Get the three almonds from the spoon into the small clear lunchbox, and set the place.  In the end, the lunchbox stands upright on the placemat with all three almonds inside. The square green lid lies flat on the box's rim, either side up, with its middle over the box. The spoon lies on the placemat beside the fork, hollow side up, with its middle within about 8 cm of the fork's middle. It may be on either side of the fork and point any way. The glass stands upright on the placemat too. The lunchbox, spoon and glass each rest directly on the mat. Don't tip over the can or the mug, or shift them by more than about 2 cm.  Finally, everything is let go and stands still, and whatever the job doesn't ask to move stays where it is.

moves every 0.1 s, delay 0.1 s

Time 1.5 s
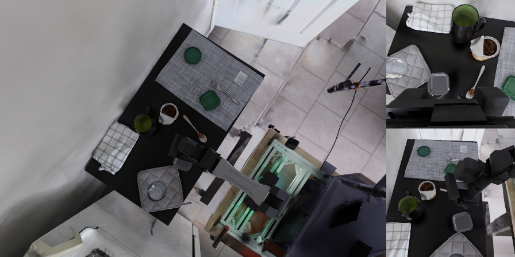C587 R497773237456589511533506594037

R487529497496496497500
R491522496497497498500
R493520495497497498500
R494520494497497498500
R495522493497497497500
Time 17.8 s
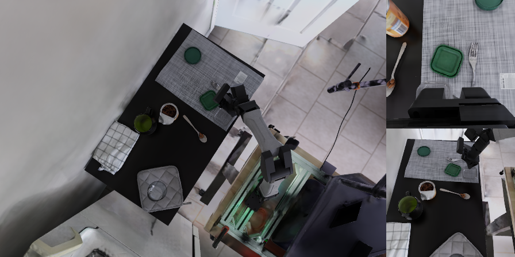C587 R544794289464591520558506581006

R500501498
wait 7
R501501499500500499535
R501501499500500499535
R501500500500500499530
R501497503501500499508
R500497504
R500497504
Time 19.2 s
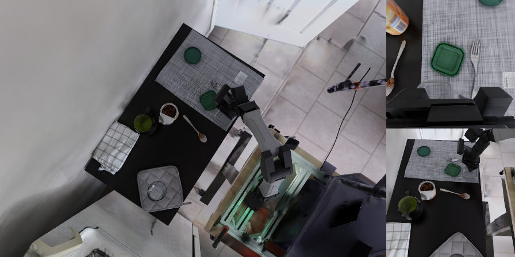C587 R545795287464592519559506581041

R500497503
R499497503
R501487498499500499500
R503477493496500499500
R499459493497503498500
R495444494499507498500
R481451489501510497500
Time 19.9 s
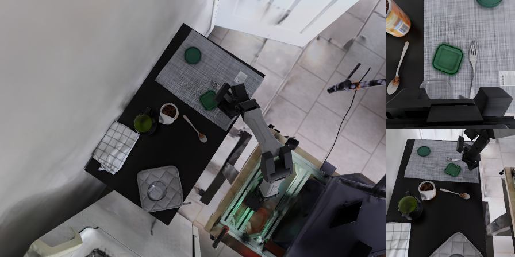C587 R545789288467593516560508579041

R468461483502511497500
R461472478502512497500
R460481476501512497500
R464483478501512498500
R467484480502513498500
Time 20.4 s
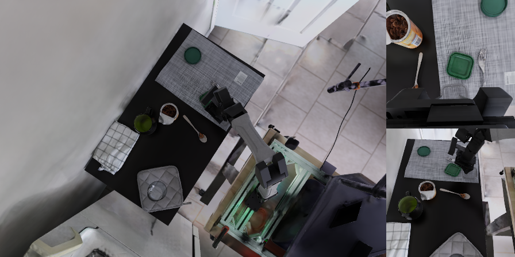C587 R530784279474595518567504574041

R478484487502511499500
R476484487502510499500
R472486485501509499500
R466488481501509498500
R474493483500507498500
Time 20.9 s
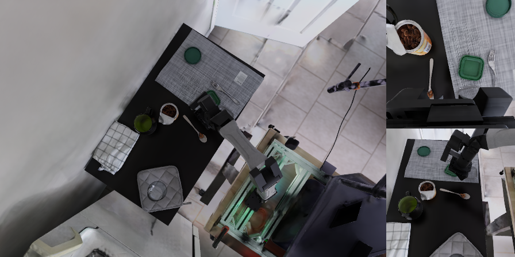C587 R518780274478595523573501568041

R474501483499506498500
R474506484498507498500
R468507485499507498500
R475504488499506499500
R477512489500503500500
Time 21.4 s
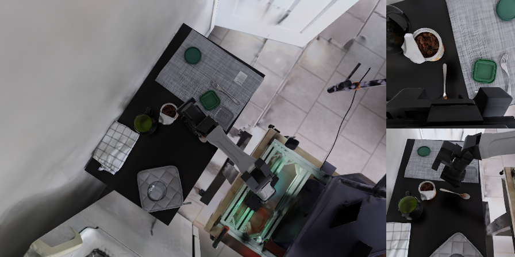C587 R504782267480595523576500565041

R484520495500502501500
R489520500
R493524503
R496523503
R499524502
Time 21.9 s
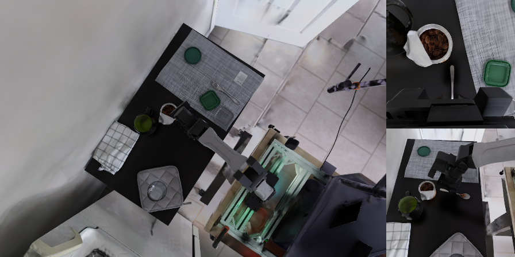C587 R502789266481596522577500564041

R500523502
R501520502501500501500
R500516502
R501514502501500500500
R502514501
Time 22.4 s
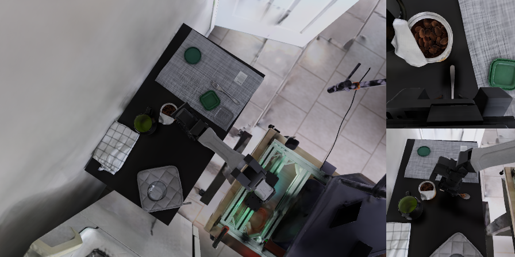C587 R502794265481596522577500564041

R504514500
R505515499499500499500
R504512499
R502509501
R501506501
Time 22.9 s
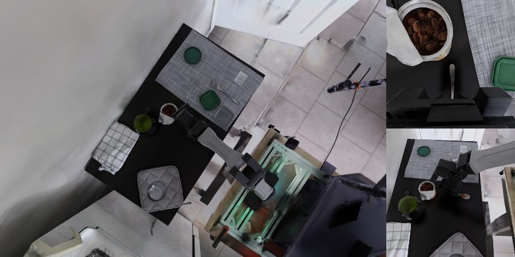C587 R503797265483596521577499564041

R501504501
R501504501
R501504501
R501504501
R501504501
R501503501
